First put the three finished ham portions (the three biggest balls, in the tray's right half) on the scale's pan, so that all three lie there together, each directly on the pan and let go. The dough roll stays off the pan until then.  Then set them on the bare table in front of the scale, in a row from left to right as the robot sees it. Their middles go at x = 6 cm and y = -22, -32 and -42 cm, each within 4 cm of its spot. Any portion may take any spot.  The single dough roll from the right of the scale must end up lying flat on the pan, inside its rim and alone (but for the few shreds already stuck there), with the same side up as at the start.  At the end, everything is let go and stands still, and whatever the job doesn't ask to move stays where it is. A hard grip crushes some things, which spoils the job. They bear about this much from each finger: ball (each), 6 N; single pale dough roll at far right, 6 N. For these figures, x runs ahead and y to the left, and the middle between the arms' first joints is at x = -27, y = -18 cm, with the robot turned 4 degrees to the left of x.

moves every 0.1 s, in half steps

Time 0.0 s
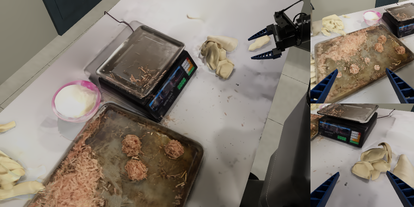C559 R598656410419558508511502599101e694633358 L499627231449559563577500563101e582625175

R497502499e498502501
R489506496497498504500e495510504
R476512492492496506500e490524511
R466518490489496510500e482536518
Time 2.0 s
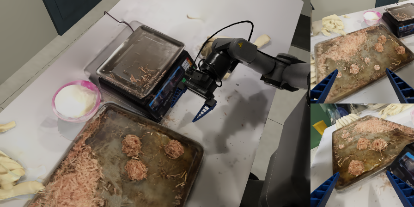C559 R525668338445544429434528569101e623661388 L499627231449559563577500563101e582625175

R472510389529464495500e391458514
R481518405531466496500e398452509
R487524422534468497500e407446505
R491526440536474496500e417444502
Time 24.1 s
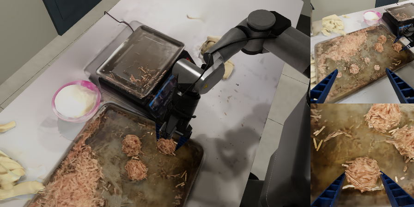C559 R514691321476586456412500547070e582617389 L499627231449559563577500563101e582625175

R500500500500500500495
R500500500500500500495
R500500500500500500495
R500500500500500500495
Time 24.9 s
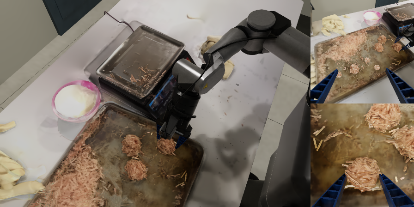C559 R514691321476586456412500547064e582617389 L499627231449559563577500563101e582625175

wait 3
R500498500
R500494500
R499490498
R496486497
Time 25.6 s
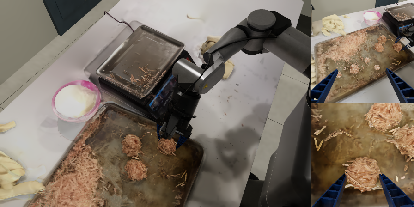C559 R515691321477587456412500547064e582617389 L499627231449559563577500563101e582625175

R496486497
R495490498
R495492498
R495492498
R495492498
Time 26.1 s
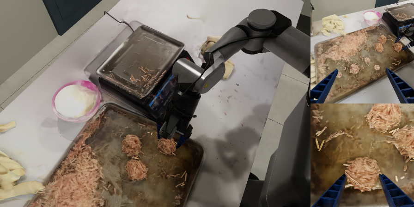C559 R515690321476587456412500547064e582617389 L499627231449559563577500563101e582625175

R495492498
R497496499
hold
hold
R497474499
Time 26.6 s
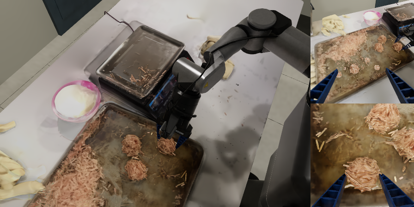C559 R514690321476586456412500547064e582616389 L499627231449559563577500563101e582625175

R496448497501500502500
R477424522502516504500
R461414548503532501500
R451408561503538501500
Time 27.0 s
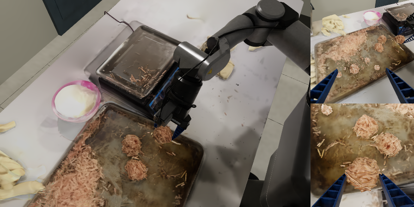C559 R510676325471587459418500558064e583609390 L499627231449559563577500563101e582625175

R451406561501538502500
R451408561501538502500
R451408561501538502500
R473444535501522502500
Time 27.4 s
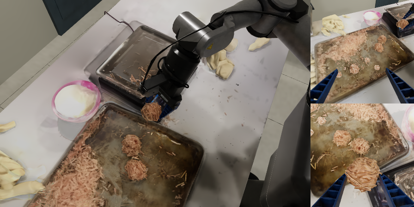C559 R500657338460587470439499579064e584599389 L499627231449559563577500563101e582625175

R490480511501506502500
hold
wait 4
R492500511501504502500e501502502
R469492541500516504500e499508503
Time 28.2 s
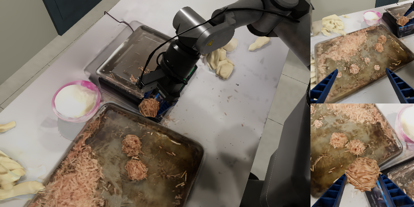C559 R498655341458586473442498582064e585598388 L499627231449559563577500563101e582625175

R441484586499532507500e497516504
R427482630498548510500e497524504
R431486666497558508500e498528505
R448498693496566506500e495532504
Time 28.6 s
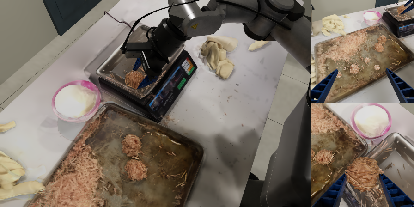C559 R484651370445583490475495597064e584602389 L499627231449559563577500563101e582625175

R472514706495572503500e497534504
R504534704494570496500e496534502
R532548688492566493500e496532502
R548552657492558493500e499528503
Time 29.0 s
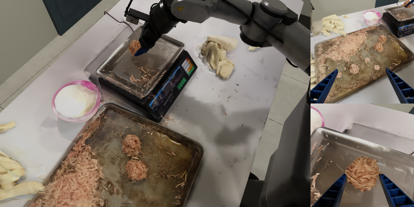C559 R486657411448584515524498597064e583608389 L499627231449559563577500563101e582625175

R549548616494544492500e501522502
R534534566495526494500e498514501
R513516523496510497500e500506500
R501504502
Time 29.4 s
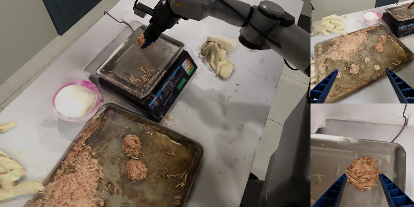C559 R491663424454587520539499592064e583611389 L499627231449559563577500563101e582625175

hold
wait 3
R500506500
R500510500501500502500
R500514500
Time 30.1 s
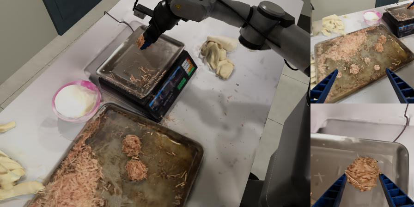C559 R491664423454586520539499592064e583611390 L499627231449559563577500563101e582625175

R504514503
R502508504500502500522
R503502505500500500522
R502498504500500500513
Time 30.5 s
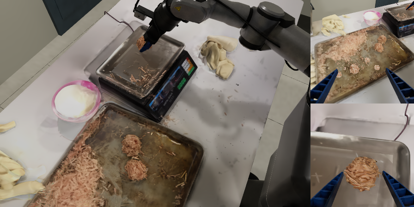C559 R491665423454586520539499592084e584612390 L499627231449559563577500563101e582625175

R501494502
R501478502
R501464502
R491452486501488502507
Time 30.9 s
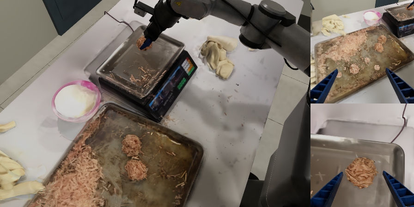C559 R491660423454586520537499593087e583609389 L499627231449559563577500563101e582625175

R481450469501476502507
R477448462500474500500
R477448462498474501500
R484466476498484501500
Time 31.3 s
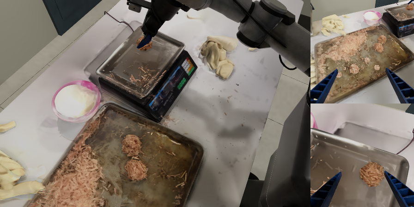C559 R487651416451586511519498598091e579604385 L499627231449559563577500563101e582625175

R495488494
hold
hold
hold
R484504457500486500500e496504497
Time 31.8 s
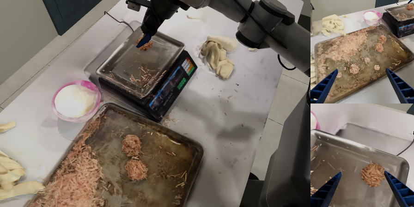C559 R486650415450586510517499598091e577603382 L499627231449559563577500563101e582625175

R448512350500452500500e476510474
R426524219501410497500e454516440
R455520298501436497500e463510451
R479518266501428497500e463510442
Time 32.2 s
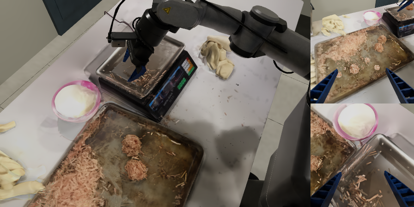C559 R476653376451587489475499597092e572605375 L499627231449559563577500563101e582625175

R507524193502400499500e458516425
R509516263498428501500e471512443
R529512333498446501500e481508456
R533512365500454500500e484508461
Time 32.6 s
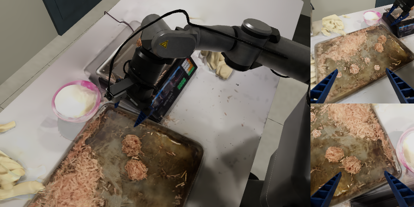C559 R478656332463586465430499571092e566608364 L499627231449559563577500563101e582625175

R524508407499472498500e489504472
R504502485
R500502504
hold
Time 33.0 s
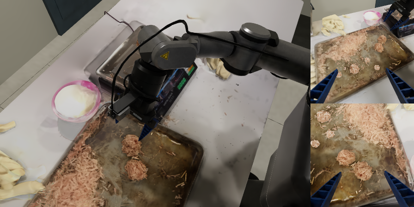C559 R481657320468586461421500562092e564608361 L499627231449559563577500563101e582625175

hold
R499502503
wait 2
R497546504e503524510
R503634505e508570527
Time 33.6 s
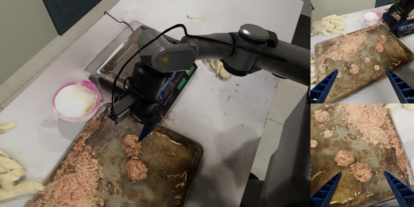C559 R481660319468586461422499562092e565609361 L499627231449559563577500563101e582625175

R515660504e513582532
R519596502e509548518
R506524499
hold
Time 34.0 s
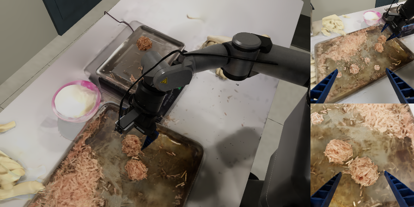C559 R483680320469587461422500562092e566620365 L499627231449559563577500563101e582625175

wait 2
R499508498
R499518498
R501524497
R501522497501498502500
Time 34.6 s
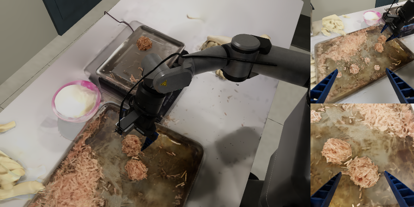C559 R482683320468586461422499562092e566621365 L499627231449559563577500563101e582625175

R499520498
R501518497
R502514499
R502512499
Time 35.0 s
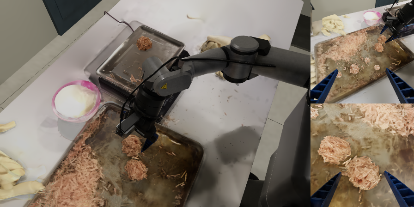C559 R482686320467586461421498562092e566623365 L499627231449559563577500563101e582625175

R501514497
R501514497
R501512497
R500512500
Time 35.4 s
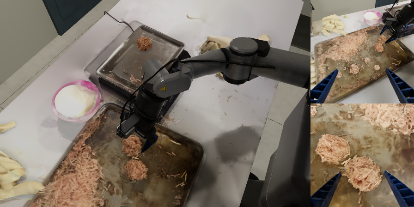C559 R482688320467586461421498562092e567624365 L499627231449559563577500563101e582625175

R502512499
R502510499
R501508497
R501508497500500500495
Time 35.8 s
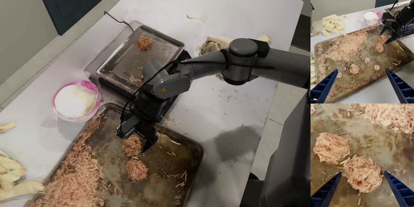C559 R482689320467586461421498562091e567625364 L499627231449559563577500563101e582625175

R501510497500500500495
R501510497
R501508497
R502506499502500499495
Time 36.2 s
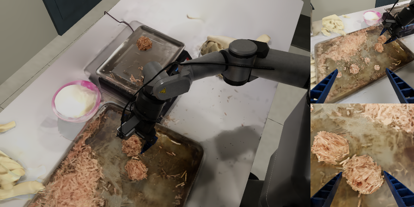C559 R482691320467586461421498562086e567626364 L499627231449559563577500563101e582625175

R502504499502500499495
R501502497499500498495
R501500497499498498495
R501500497500498500495
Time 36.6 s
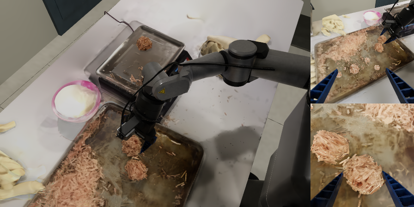C559 R482691320468586461421499561080e566626364 L499627231449559563577500563101e582625175

R500498500500500500495
R500500500500500500495
R501500502500500500495
R500500500500500500495
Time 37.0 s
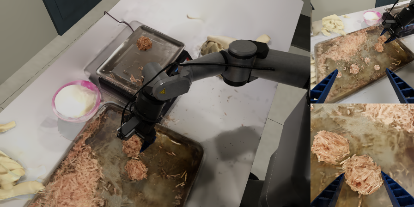C559 R482691320468586461421498561074e566626364 L499627231449559563577500563101e582625175

R500500500500500500495
R500500500500500500495
R500500500500500500495
R500500500500500500508
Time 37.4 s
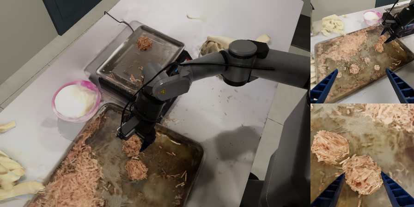C559 R482691320468586461421498562072e566625364 L499627231449559563577500563101e582625175

R500494500
R500488500
R500488500
R500494500
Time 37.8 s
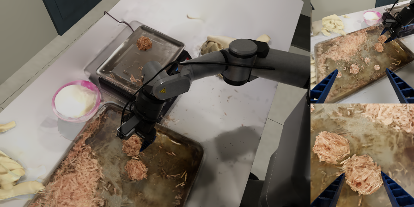C559 R482690320468586461421498562072e566625364 L499627231449559563577500563101e582625175

hold
hold
hold
R498488501
R500480500
